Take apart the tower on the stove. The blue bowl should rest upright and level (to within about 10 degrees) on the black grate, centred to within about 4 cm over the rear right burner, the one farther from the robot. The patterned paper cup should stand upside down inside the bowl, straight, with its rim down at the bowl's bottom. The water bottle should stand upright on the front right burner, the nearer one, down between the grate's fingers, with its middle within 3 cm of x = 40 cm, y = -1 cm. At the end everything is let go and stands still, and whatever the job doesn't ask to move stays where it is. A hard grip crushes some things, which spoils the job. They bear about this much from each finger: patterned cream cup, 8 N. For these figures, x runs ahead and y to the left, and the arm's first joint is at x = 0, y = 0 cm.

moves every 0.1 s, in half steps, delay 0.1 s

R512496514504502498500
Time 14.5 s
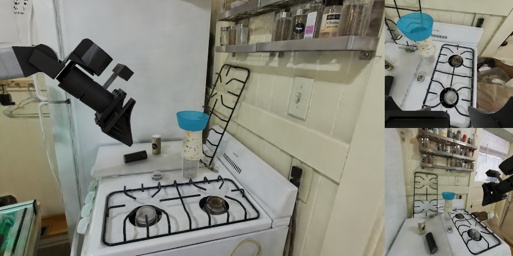C518 R461558391567566535546500411073

R525490527508504496500
R552482554516508493500
R573486578520514495500
R589494597524518497493
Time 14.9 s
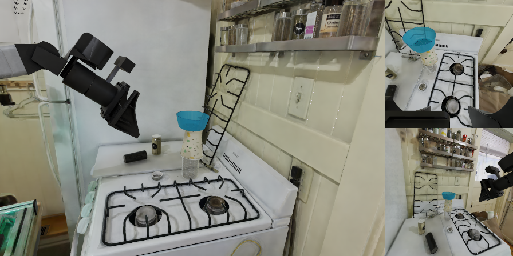C518 R468551399573556539545503411073

R596496603526522499493
R598492603528524497494
R597488599530524497500
R585492585526522497500
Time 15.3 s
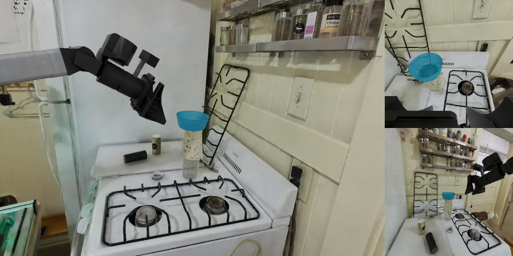C518 R484546416579545541539515409062

R573498574522520499500
R554508554516516501500
R541512543512514504500
R527520525508510504500
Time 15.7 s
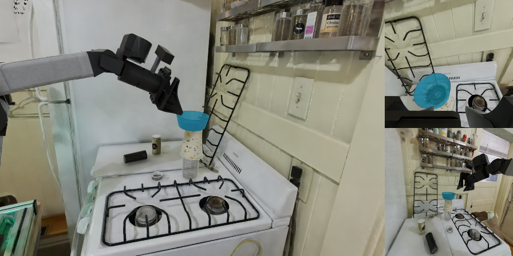C518 R494542426583538540533523409062

R517524515504506506500
R510528510500504506500
R508532510498504508500
R508532510498504506500
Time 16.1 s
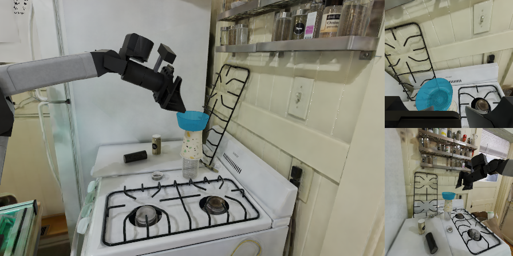C518 R495541427584536540532526409062

R508532510498504506500
R506530508496502506500
R504524506496500506500
R502514502
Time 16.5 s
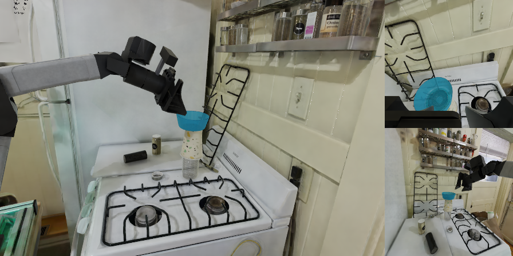C518 R496544428584538538530526408062

hold
R498492498
R498492498
R498494498
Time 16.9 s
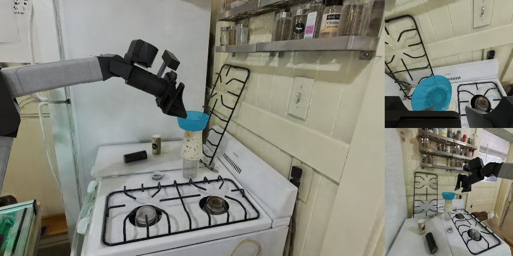C518 R496546428584540538530525408062

R498494500
R498496500
R498496500
hold
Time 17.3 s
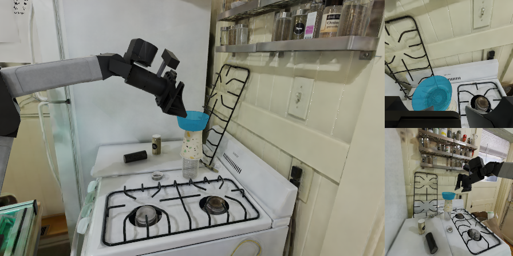C518 R496546428584540538530525408062

hold
R516508507502500500488
R535520517502500500488
R559536528502500500484
R575556535502500504493
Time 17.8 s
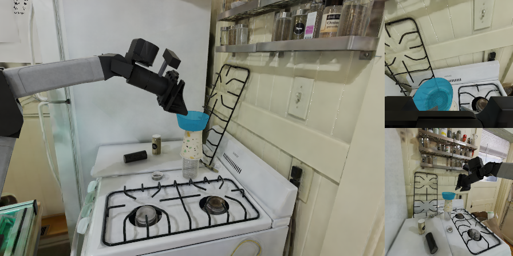C518 R499546430584538539530526408044

R575564531500500504489
R571558524
R557542516502500502493
R548526512
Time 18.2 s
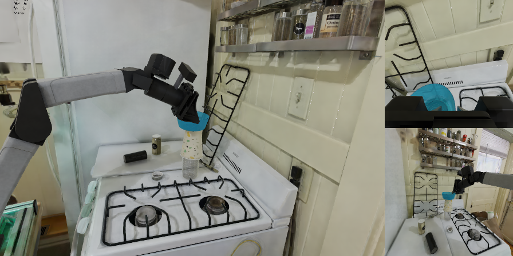C518 R510556436583540537529525408031

R532514507
R520510501
R514508498
R512508498
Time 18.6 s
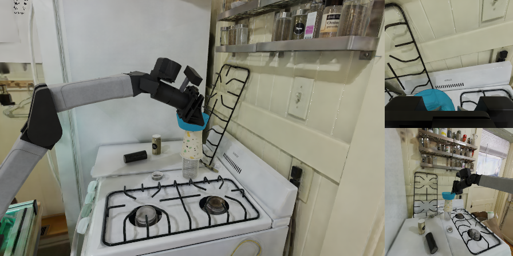C518 R512557437584540538529526408031

R512510498
R512512496
R512512496
R508510498
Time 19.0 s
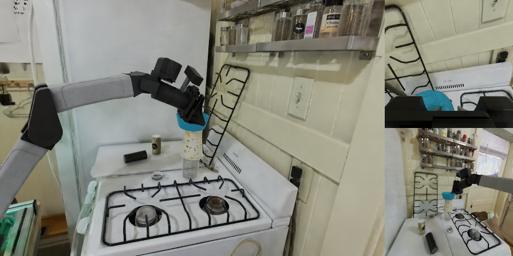C518 R513557437584539538529527408031

R504506502
hold
R498494502
R498494500
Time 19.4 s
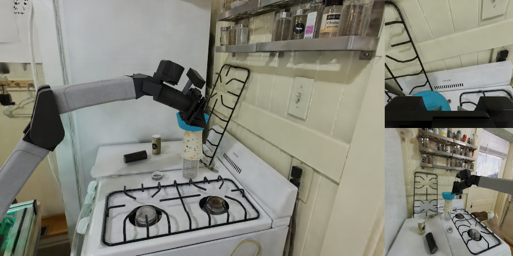C518 R514558437583540538529527408031

R498496500
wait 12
R498498500500500500493
R498498498500500500493
R500498498500500500487
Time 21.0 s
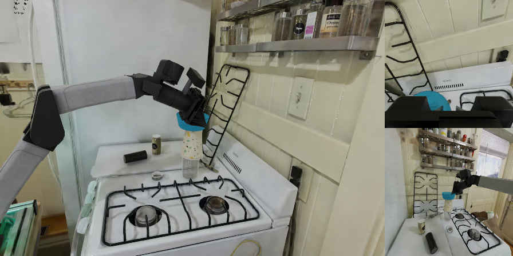C518 R514558437583540538529527408021

R500498498500500500488
R498498500500500500490
R498498500500500500494
R500498498500500500495
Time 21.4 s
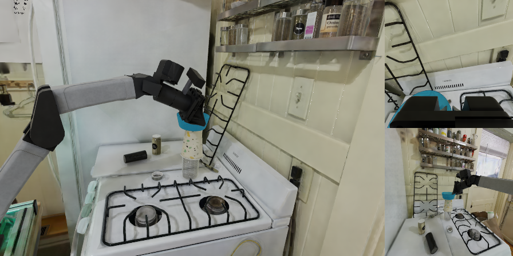C518 R514558437583540538529527408009

R500498498500500500495
R494480496502500496491
R488460492504500494491
R480432487508500490491
R473402479509500484491
R486398444511504484492
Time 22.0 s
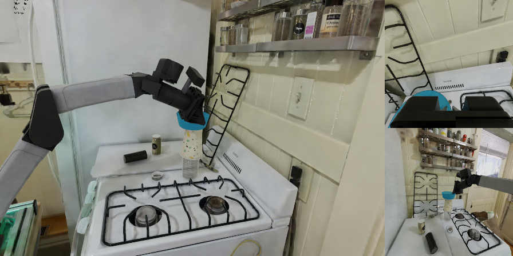C518 R513554436584537539530528409009

R503410414509508484492
R534452377506514490492
R559496354500520496492
R567540356496518502492
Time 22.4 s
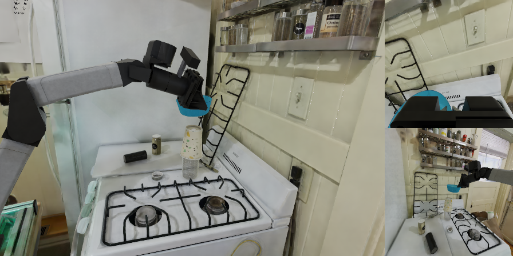C518 R517541419590527534525531408009

R565566368494514504492
R549598408494508506492
R538620441492502504492
R521642477492496506492
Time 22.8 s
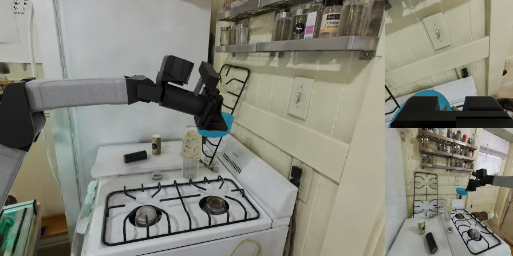C518 R530555400593529524515530406009

R512654498490494508492
R508658508490494508492
R512670508490496510492
R512676508488496514492
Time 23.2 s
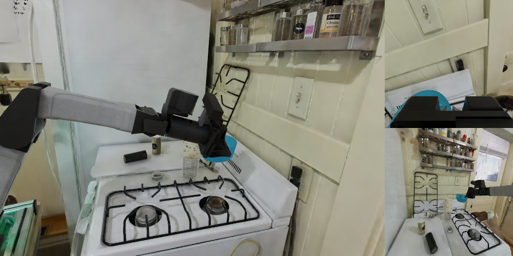C518 R533572401593526525517529406009

R510678506487496518492
R504644504488496514492
R500606502492496510492
R496570500494498508492
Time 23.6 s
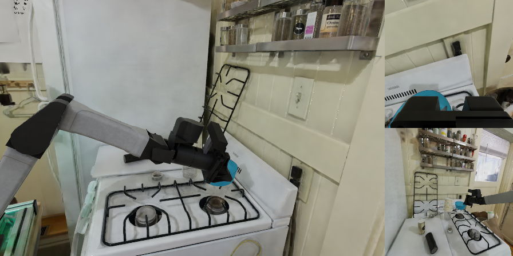C518 R535591401591532525516526405009

R494552500494498506492
R494548500494498506492
R494550500494498506492
R492552500494498508492
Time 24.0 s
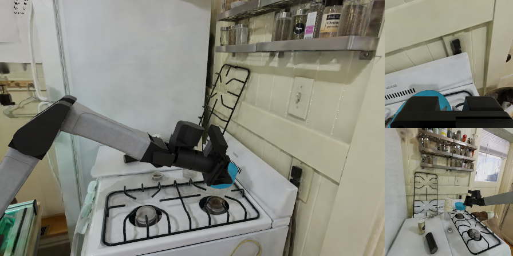C518 R535591401592532525517526405009

R492552500494498508492
R492548500494498508492
R496534500496498506492
R498512502
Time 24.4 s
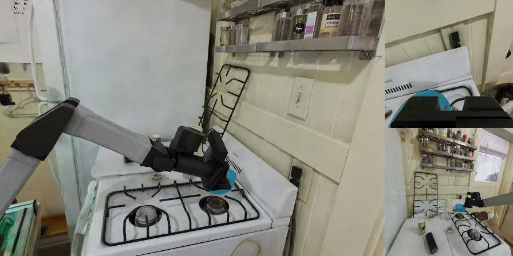C518 R534598401590536524516524404009

R500496502
R500492502
R500492502
R500492502
R500492502
R500492502
R500492500
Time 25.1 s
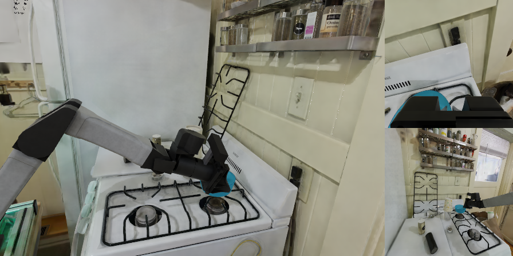C518 R534599401590536525517524404009

R500492500
R500492500
R500494500
R500494500
R500494500
R500494500
R500494500
R500494500
R500494500
R500500500
R500506500
R500514500500500502492
R498522500
R498530500498500506492
R496536500498500508492
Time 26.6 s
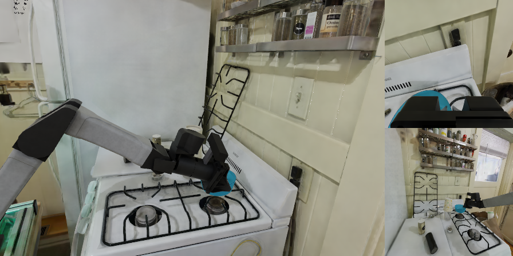C518 R534598401590535525517524404009

R498540500498500508492
R498546500496500510492
R496552500496500510492
R498556500496500510492
R498560500496500512492
R498562500496500512492
R498556500496500510492
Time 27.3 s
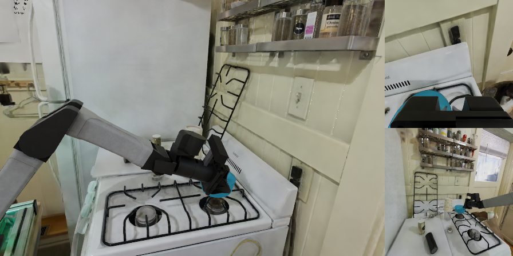C518 R534600401590536525517524404009

R498548500496500508492
R498542500498500508492
R498544500498500508492
R498542500498500508492
R498542500498500508492
R500500500500500500492
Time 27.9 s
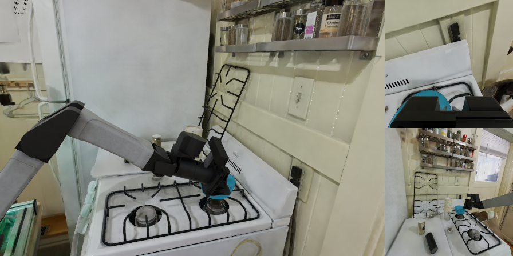C518 R534601401589537525517524404009

R500500500
hold
hold
R500500500500500500522
R500500500500500500522
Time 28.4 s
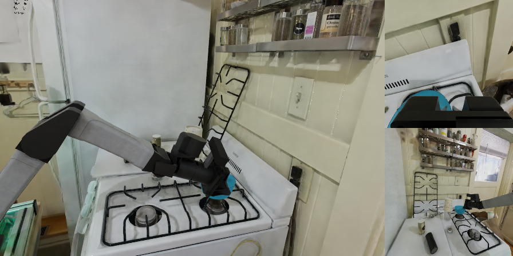C518 R534602401589537525517524404010

R500500500500500500519
hold
hold
hold
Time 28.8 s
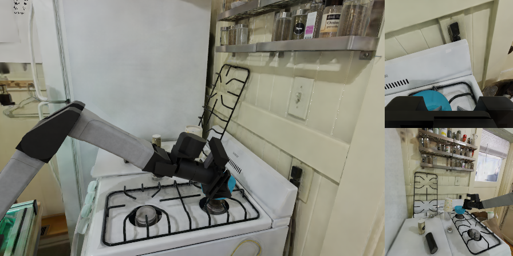C518 R534602401589537525517524404030

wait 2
R500480500500500496500
R500458500502500492500
R494424500504498486500
R488390500503498480500
R454354510497490472500
R423320519491482462500
R393310528486474456540
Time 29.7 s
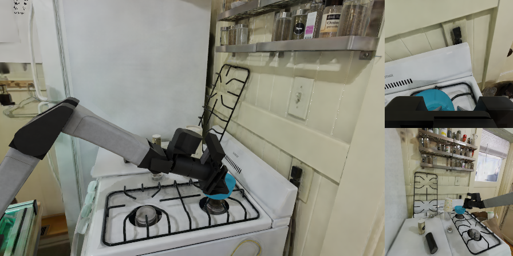C518 R529593402590533527521521405030

R379322530482470455540
R372362546481468461531
R370396565481466467509
R381432590487464474500
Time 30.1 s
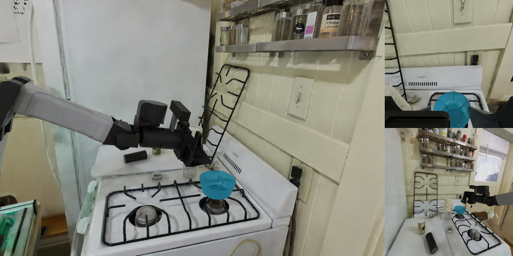C518 R509572411589518541541507409073

R392450606491464482500
R411460595498470488500
R425464581500476490500
R444462550502484492500
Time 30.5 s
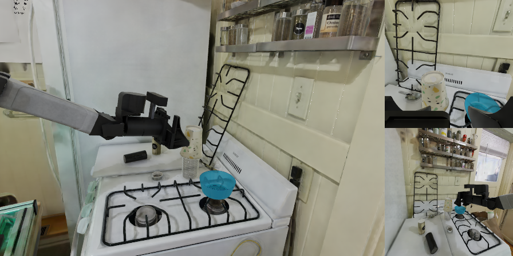C518 R495570429581516556557501418073

R459460531504490492500
R476458509504496492500
R486458496506498492500
R490458488506500492500
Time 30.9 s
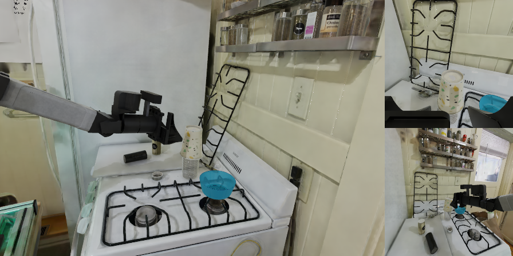C518 R490570436577516562562501422073

R492458488506500492500
R492458488506502492500
R492456488506502492500
R494460490506502494500
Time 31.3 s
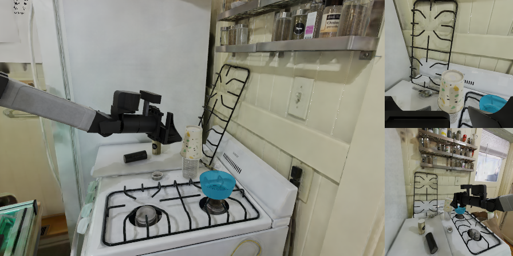C518 R489569436577516562563501422073

R498476492
R500494496
R502504498
R502506498
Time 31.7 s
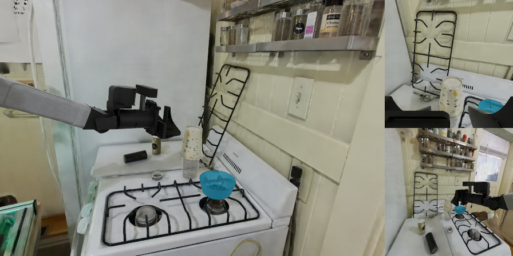C518 R488565435577512562563501422073

R502506498
R502506498
R502506498
R502506500
R502504500
R500504500
R500504500
R500504500
R500504500
R500504500
R500504500
R502504500
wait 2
R514506510
R527506517498502500500
R551508534498506500500
R574502545500508498500
R578494547502508496500
R572494544504508496500
